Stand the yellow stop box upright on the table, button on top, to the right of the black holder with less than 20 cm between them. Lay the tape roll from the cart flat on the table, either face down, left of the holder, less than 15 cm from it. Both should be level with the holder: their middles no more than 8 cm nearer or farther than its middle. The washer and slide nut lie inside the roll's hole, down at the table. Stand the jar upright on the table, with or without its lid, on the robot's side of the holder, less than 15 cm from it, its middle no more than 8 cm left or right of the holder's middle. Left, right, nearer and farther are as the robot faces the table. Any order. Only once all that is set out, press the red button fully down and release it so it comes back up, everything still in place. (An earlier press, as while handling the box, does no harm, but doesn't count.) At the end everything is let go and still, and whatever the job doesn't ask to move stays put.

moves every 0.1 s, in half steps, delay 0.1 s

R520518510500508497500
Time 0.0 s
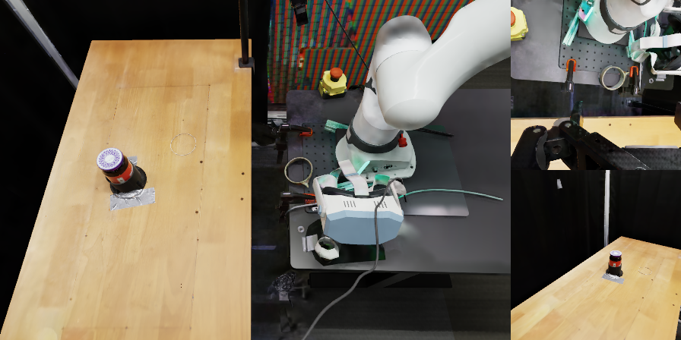C564 R521616394528592474506472404088e612552370

R540536521503516493500
R559554531503524490500
R571562537506530491500
R574566538506532491500
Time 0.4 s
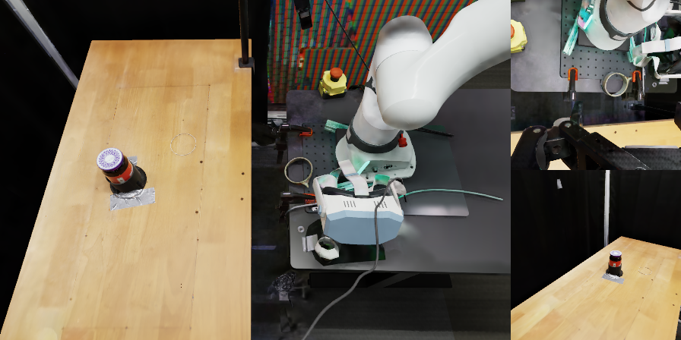C564 R527622397531591472496472404088e613553368

R556550526505524496500
R555550525506524495500
R557552528508526494500
R566560534507530493500
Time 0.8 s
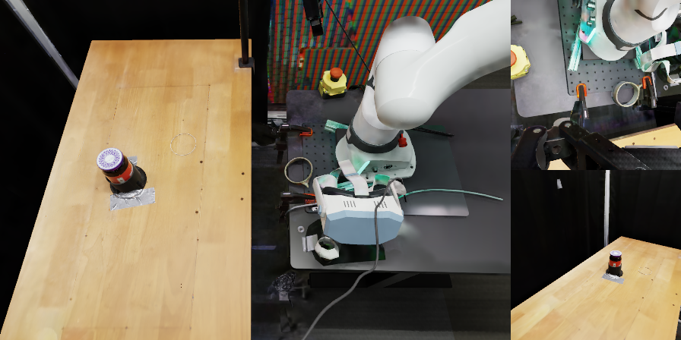C564 R536630402532590469483474405088e616554365

R554548527506524495500
R553552529506524495500
R552556531507526493500
R556566536507528493500
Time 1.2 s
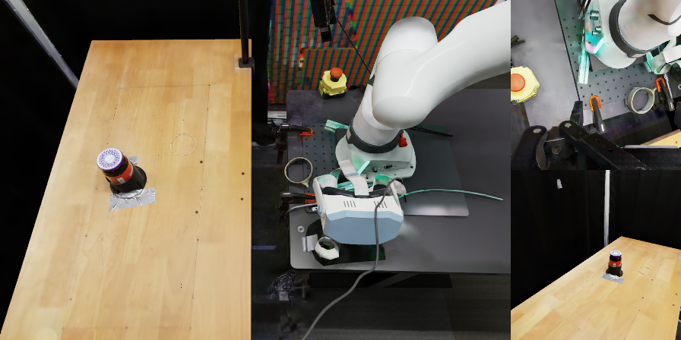C564 R544638406532589467471476407088e617555362

R545554529505524494500
R543558533504524492500
R542562538506526491500
R546572543506530488500
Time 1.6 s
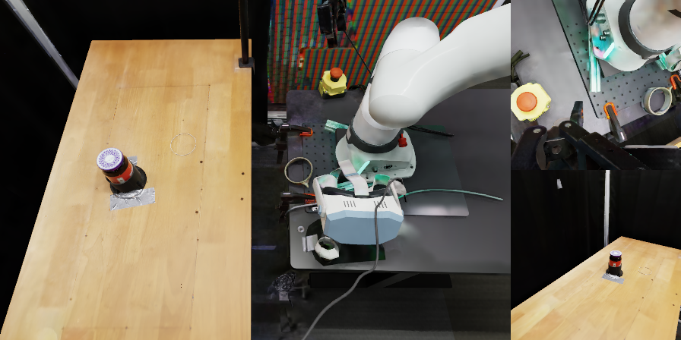C564 R550646410530589465459479411088e616555360

R538560536505524489500
R535564539503524488500
R534568544505526486500
R536578550504528485500
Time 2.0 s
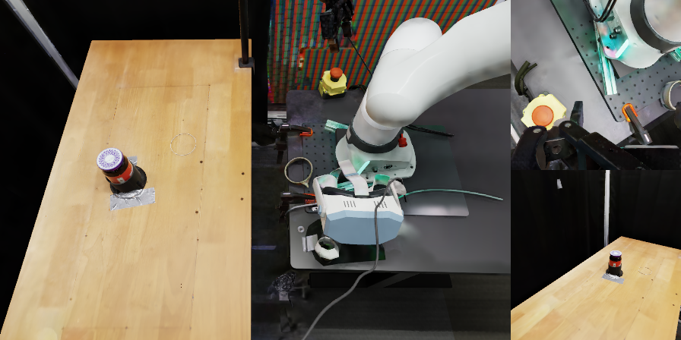C564 R554654415529588463449482416088e613553361

R532564541502524486500
R529566543501524484500
R527570547503526483500
R528578556504528482500
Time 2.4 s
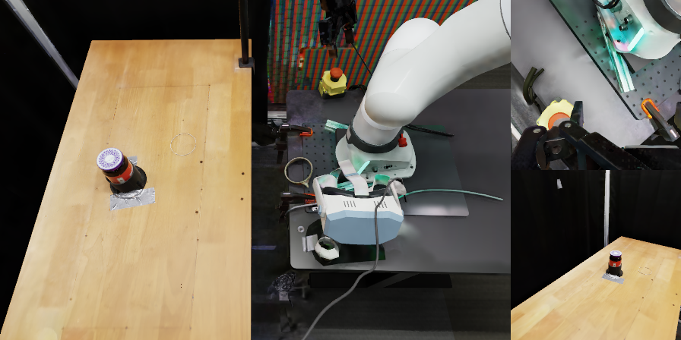C564 R557664420528588460438485423088e605549365

R525562549504522485500
R523562552503524483500
R515564556503526483500
R509570560503528483500
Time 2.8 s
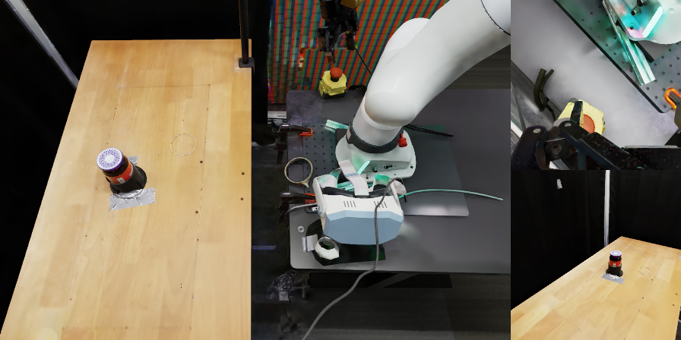C564 R560675426527587459429490430088e594546372

R506560553501524484500
R503554549501520484500
R501548546499518486500
R500542542499516488500
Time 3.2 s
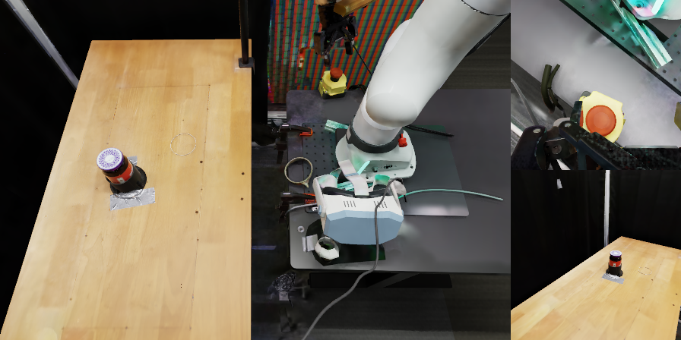C564 R561685432526586457420495441088e578544382

R502536538499512491500
R503530535500510493500
R502526530500508493500
R501520526499506496500
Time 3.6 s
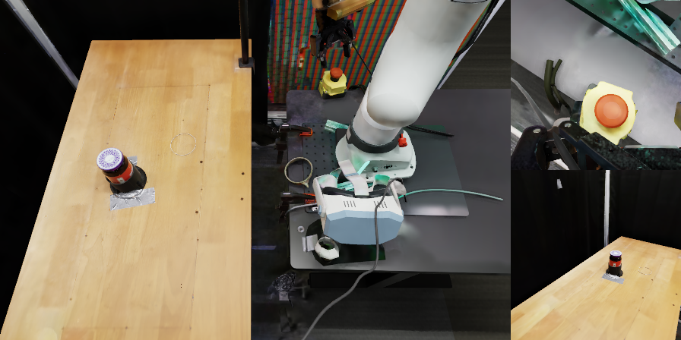C564 R561690435527585456416499446088e566545387

R500518524499506496500
R499516523
R496516522499506498500
R497514520
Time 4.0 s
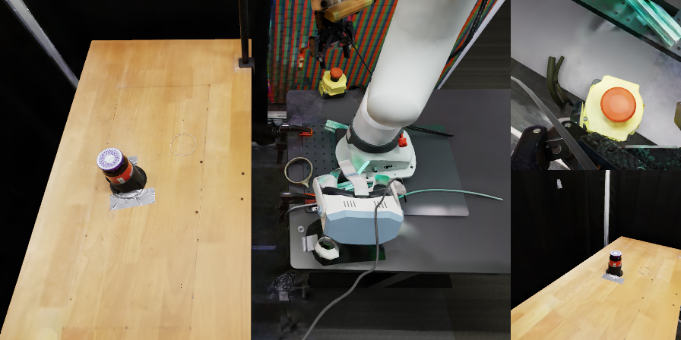C564 R561693437527585455414500449088e560547389

R497508517
R497504512
R495502511
R494500509
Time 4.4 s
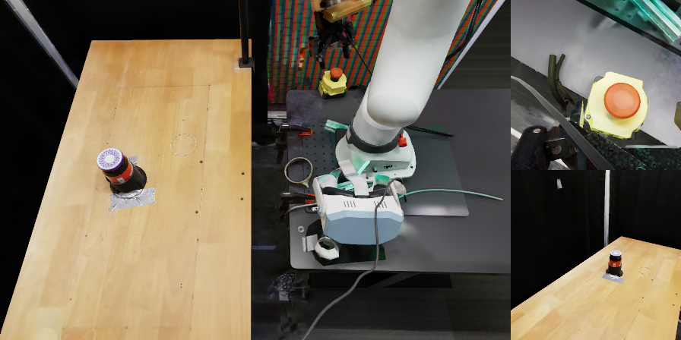C564 R561694438528585454414501450088e557548391

R494500509
R496500508
R498500504
hold
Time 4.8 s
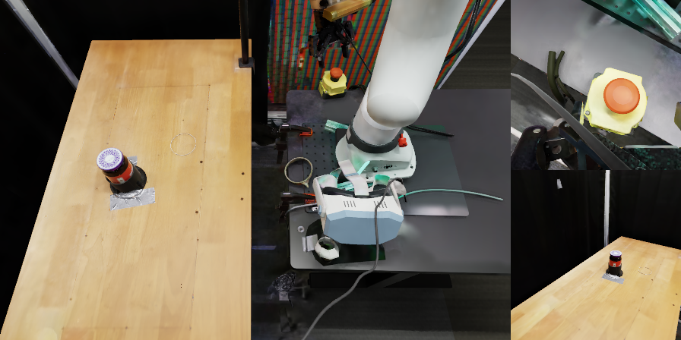C564 R560694439527585455414500450088e556548391

hold
hold
hold
R498498497
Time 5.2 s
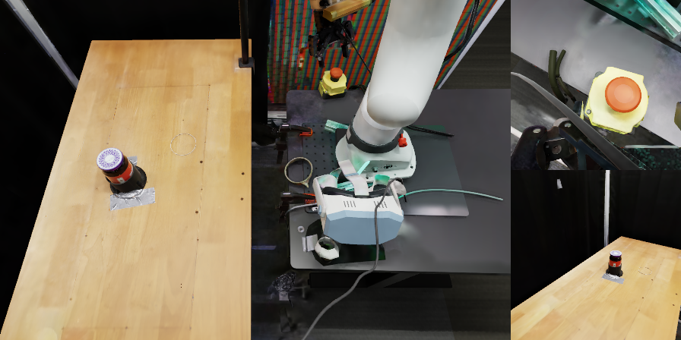C564 R560694439527585454414500449088e556548391

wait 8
R504512492500500500482
R509522486500500500482
R513532481500500500485
R513530483500498500495
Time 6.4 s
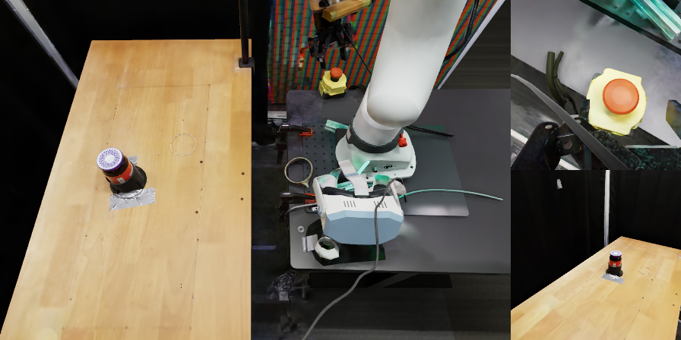C564 R561695438527584453413500450069e555549392

R513534488
R513534491
R513534491
R513534491
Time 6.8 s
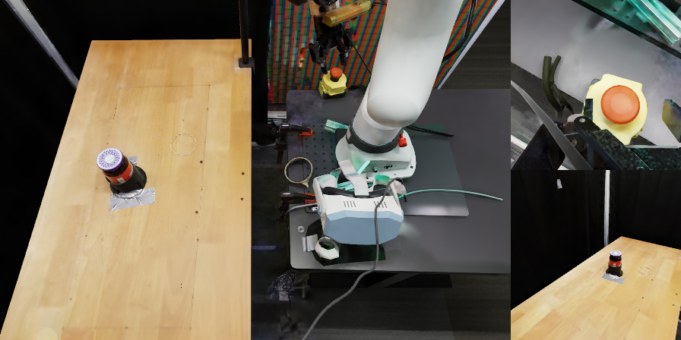C564 R561697436527583452414500450069e553549392

R513532491
R514532492
R514528495
R512522496
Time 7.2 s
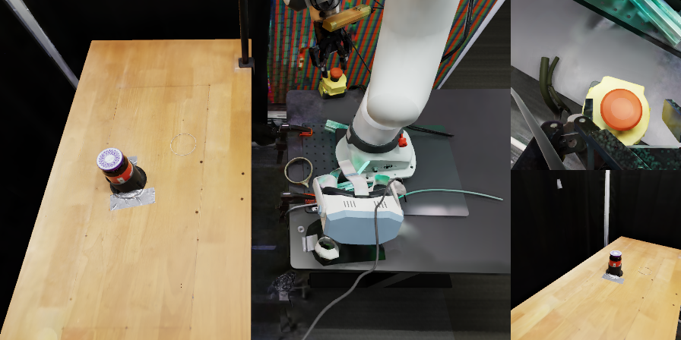C564 R562700435528583452414500449069e551550393

R512518499
R510516500505500504500
R508514501505500504500
R509514499505500504460
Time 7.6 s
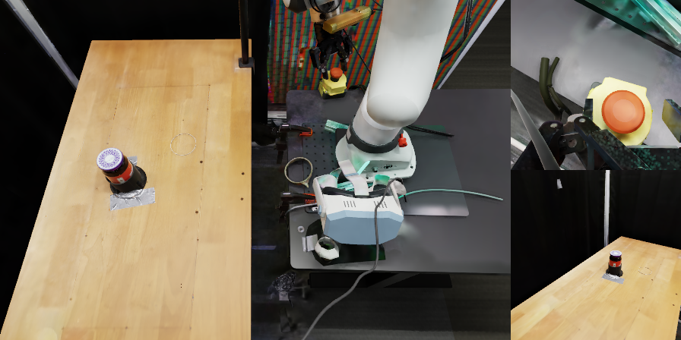C564 R562701435528584453414500449069e550550394

R508512497504500502460
R503508498503500500460
R500504500501500502460
R498500501500500500460
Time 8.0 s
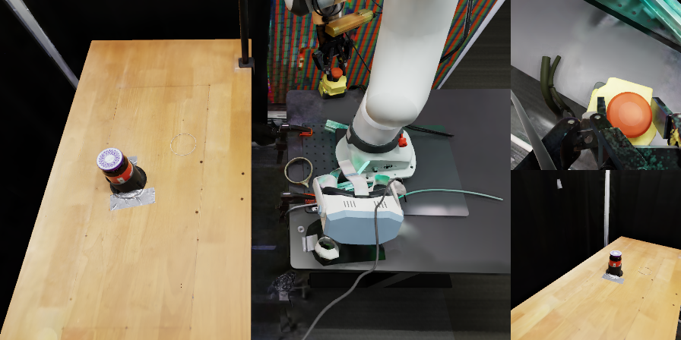C564 R563702434527585454414500449041e551551394

R498498501500500500460
R498498501500500500460
R498498501500500500460
R497474500
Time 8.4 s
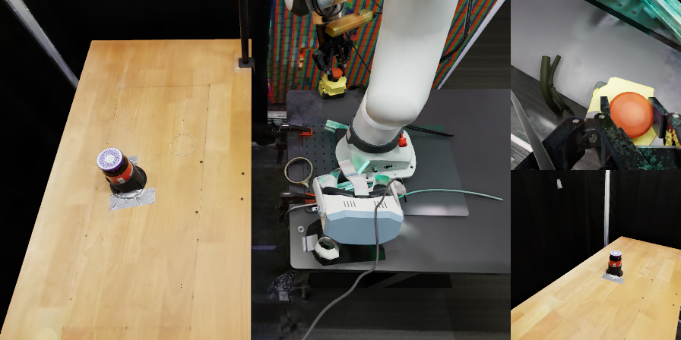C564 R563702434527585454414500449041e552550393

R494448499
R487440492500488500490
R478436484500476500490
R469448473500464500490
R464462464500458500490
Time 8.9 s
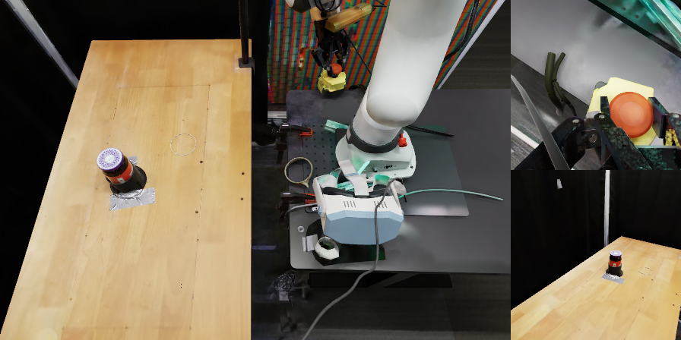C564 R562698435530585457419500442041e556548391

R465474459499452498490
R468480459499450496490
R469482463501448494490
R469484468502448496490
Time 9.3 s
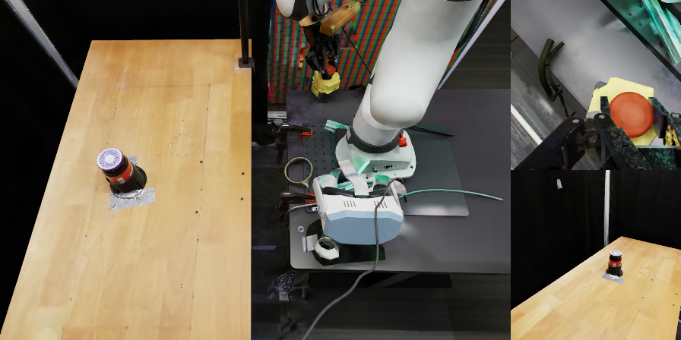C564 R556696431540585465436499423041e561546386

R471486469503446498490
R470486472502446499490
R469488473503446500490
R467488475503444500490
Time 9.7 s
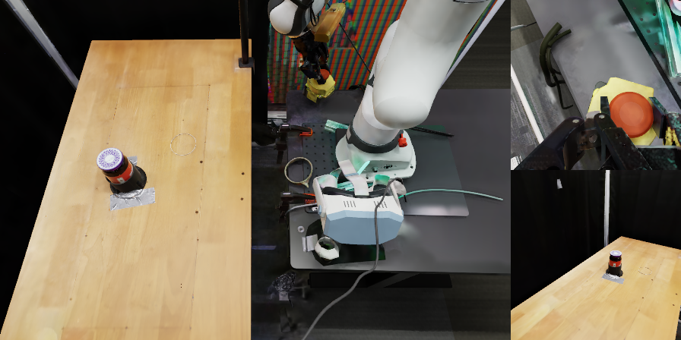C564 R550695426550584479462499408041e563545383

R466490477501444502490
R465490479501442502490
R466490480501442502490
R464490481501442502490
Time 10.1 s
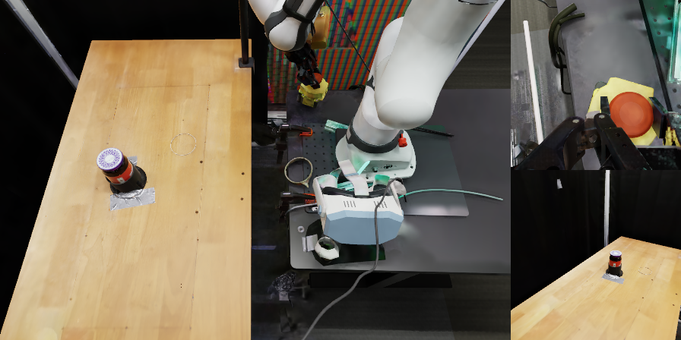C564 R545695423554584494489499401041e565544381

R463488482501444502490
R461488484501444502490
R445488478501456502490
R430488474501468502490
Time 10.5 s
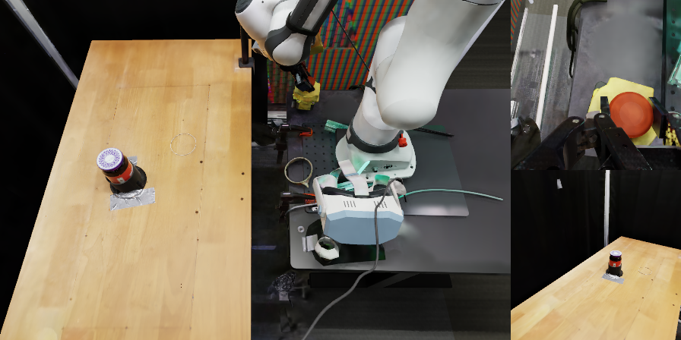C564 R539695419553584507515499401041e565544379

R436488480501478502490
R426488482503484500490
R418488485502486499490
R406490486500486497490
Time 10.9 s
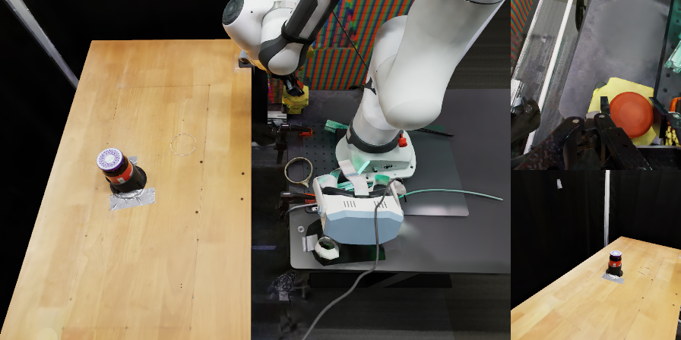C564 R530694416550586512524500403041e563544377

R424492493502488496490
R422494494503488493490
R419494494501486492490
R410492491501486492490
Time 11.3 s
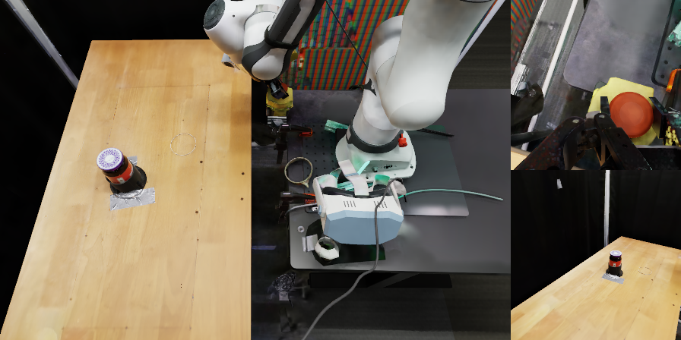C564 R516693413547587516531500405041e557545376

R427492494503488490490
R425490492503488490490
R420490491503488490490
R411486490503488490490
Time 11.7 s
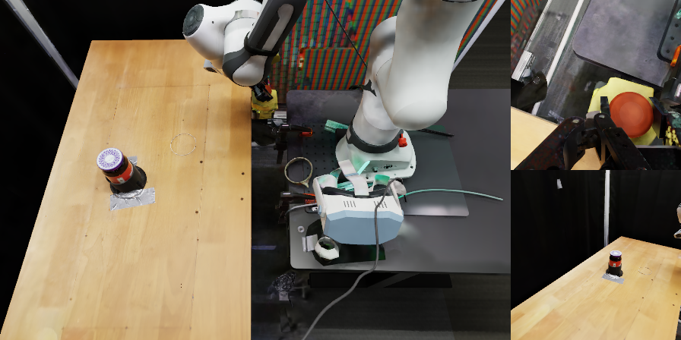C564 R506694411546587518536500407041e550546374

R427488494503490490490
R424488491503490490490
R420488491503488490490
R410488488503488490490
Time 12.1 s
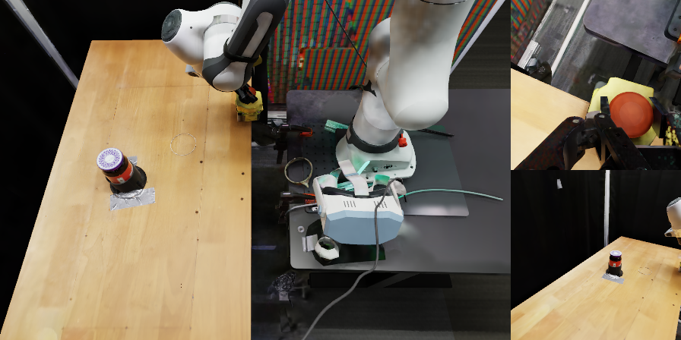C564 R494693408545587521542501409041e543549372

R426488489503490490490
R423488489503490490490
R419488490503488490490
R407488488504488492490
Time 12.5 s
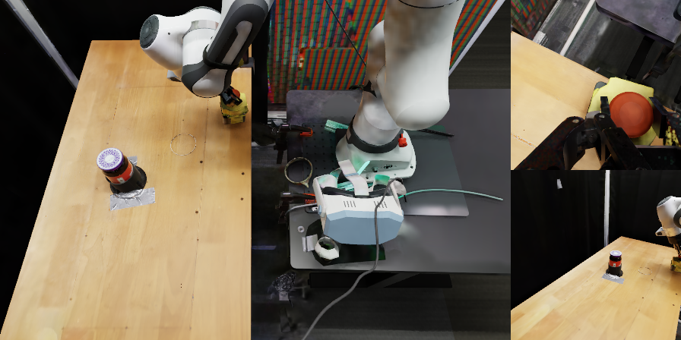C564 R483693406544587524547500412041e536552370

R424488491504490492490
R420488488504490492490
R417488488504490492490
R406486486504488492490
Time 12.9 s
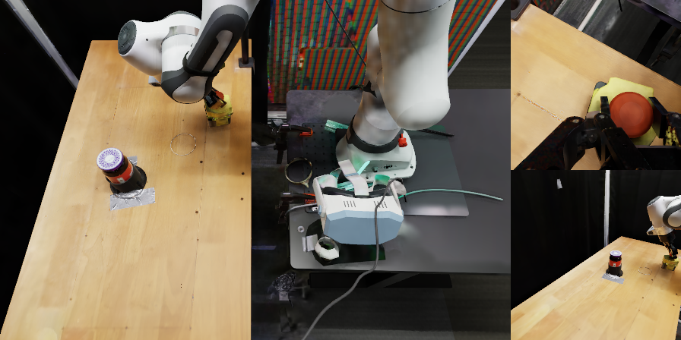C564 R471692404542587527552501415041e530555368

R423486489504490492490
R420488488504490492490
R417488488504490492490
R406486486504488492490
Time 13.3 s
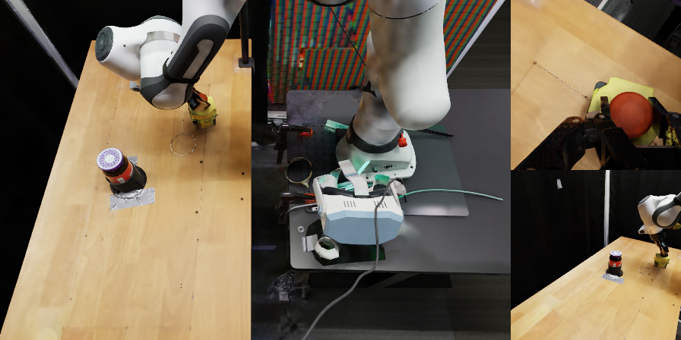C564 R459692401541587529557501418041e524559366

R422486487504490492490
R419488487504490492490
R413488486504490492490
R405486485504488492490
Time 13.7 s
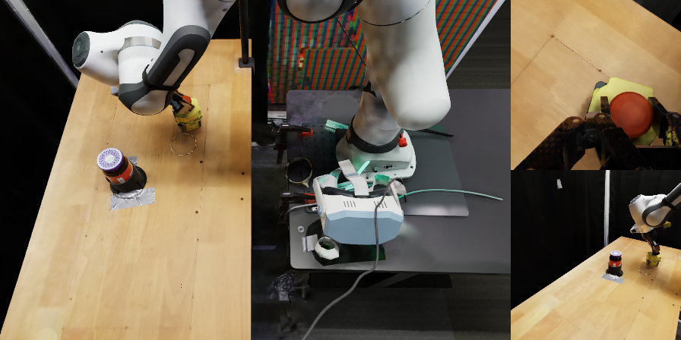C564 R448691399539586532562501422041e518564365

R419486487504490492490
R416488486505490494490
R412488484505490494490
R402486484505488494490
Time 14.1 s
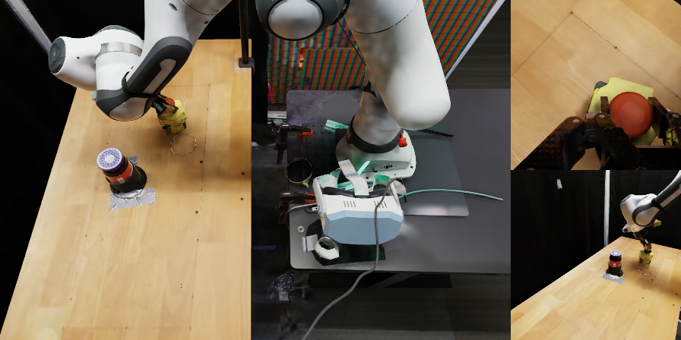C564 R435691397537586534567500426041e512571364

R419486487505492494490
R418496485505492494490
R421504486505494494490
R421508486504494495490
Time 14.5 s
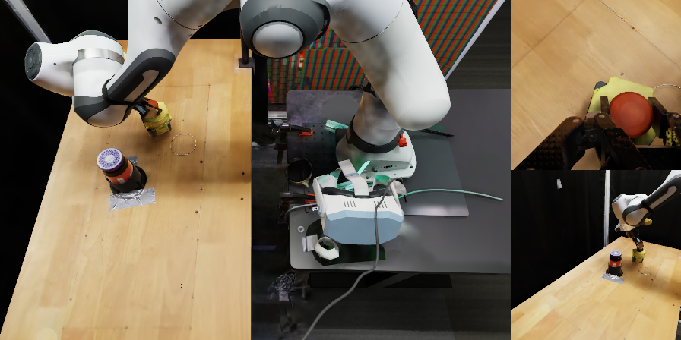C564 R425691395536586536571500429041e507578363

R429508487504494495490
R447504491504496495490
R462506495504498495490
R470508497505500496490
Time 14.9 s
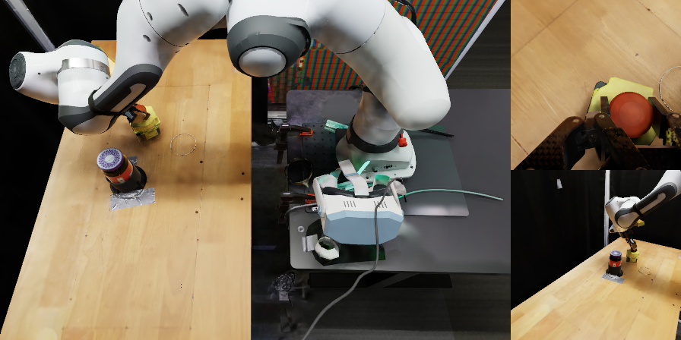C564 R416694393535586537573500431041e501586362

R476510498505502496490
R480508497505502496490
R483506497504502495490
R485500496
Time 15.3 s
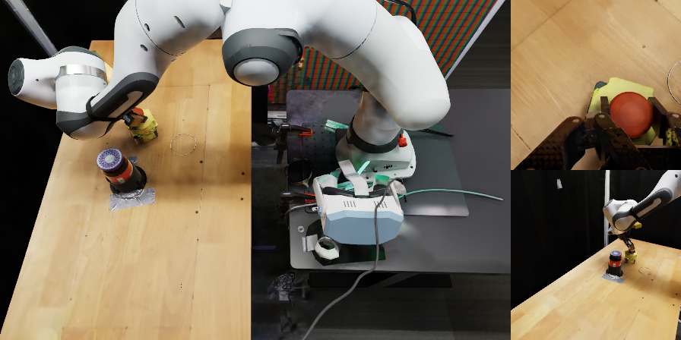C564 R414697393535586537573500432041e499590362

R488500497
R490502497
R493502497
R493502497
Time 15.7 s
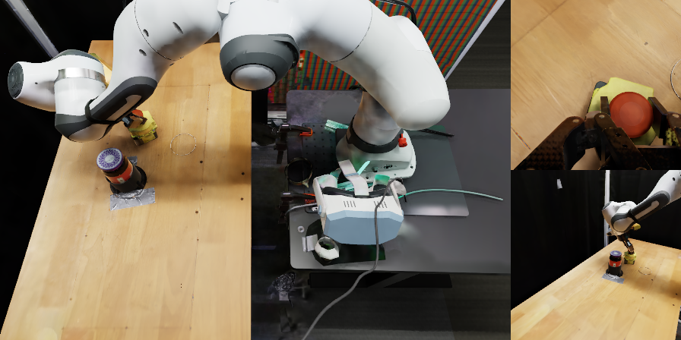C564 R413699393536586537573500431041e498593362

R493500497
R493500497
R493498497
R493498497
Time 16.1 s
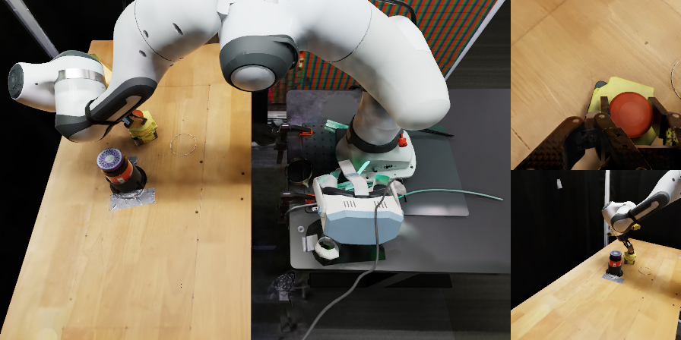C564 R413699393536585537573500431041e498593362

R493498497
R494500499
R496500498
hold
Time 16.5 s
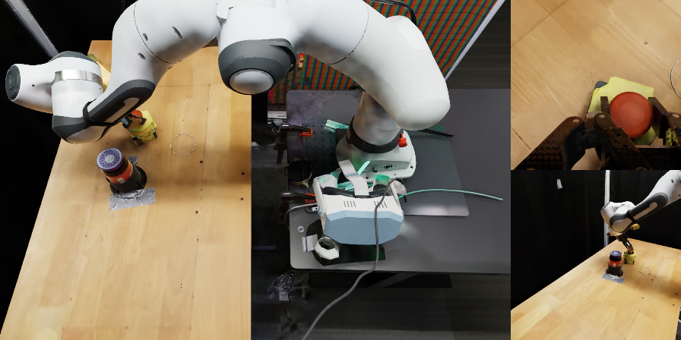C564 R412699392537585538572499431041e497595362

hold
hold
hold
R500498500501500502525
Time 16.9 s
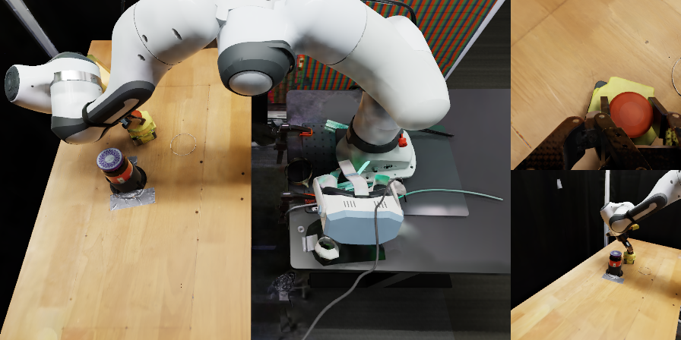C564 R412699392537585538572499431041e497596362

R502498499501500502525
R502498499501500502525
R500498500501500502518
R501468502501500502509
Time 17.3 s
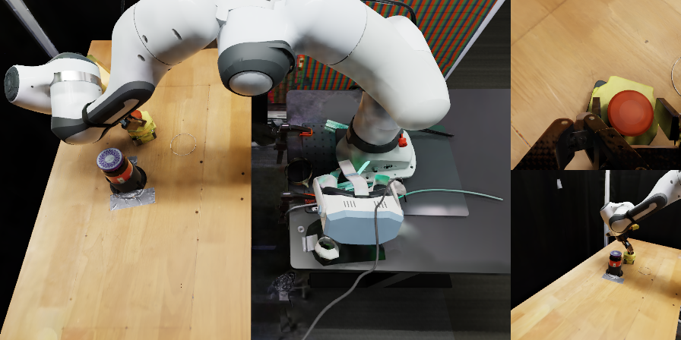C564 R412699392537585538573499431065e497595362

R502438503
R529410496501506502500
R559390490502512499500
R589414480500520497500
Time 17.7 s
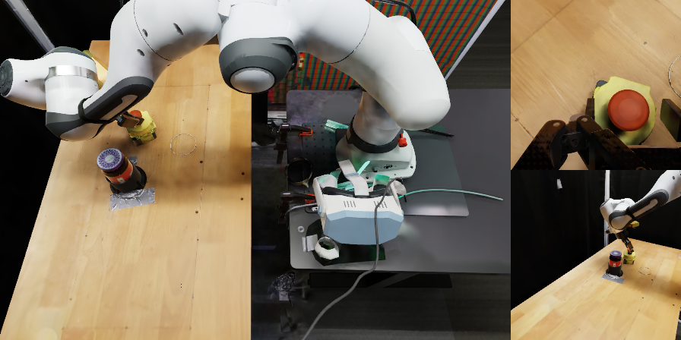C564 R411693392536585538572500431066e498593361

R613448473500526497500
R627480470500530497500
R611496479502524496500
R608502479502524499500
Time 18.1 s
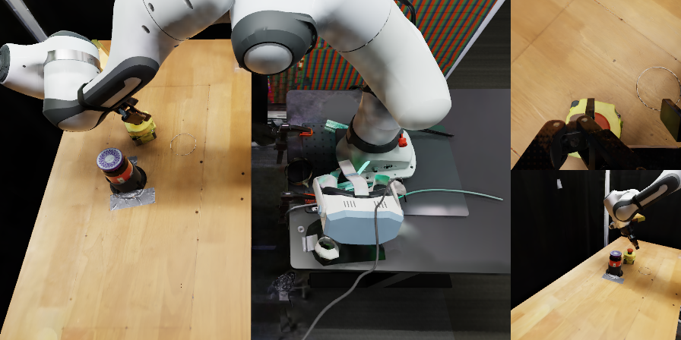C564 R422685388541585534564500423066e504582361

R607504477501526502500
R615504474500528503500
R596500480500524503500
R598498479500524503500
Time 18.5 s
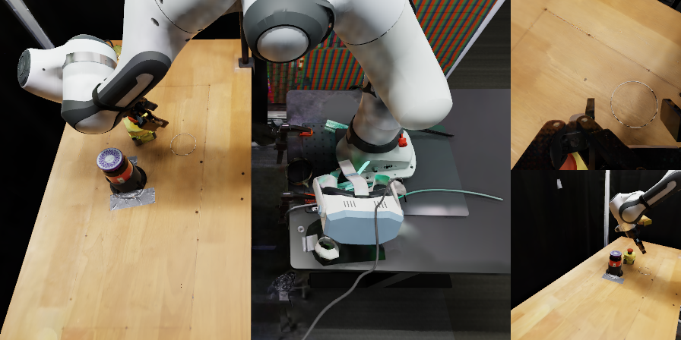C564 R435687384547583530554499416066e508575360

R603498475501526504500
R611500472501528504500
R597498477501522504500
R598498476499524506500
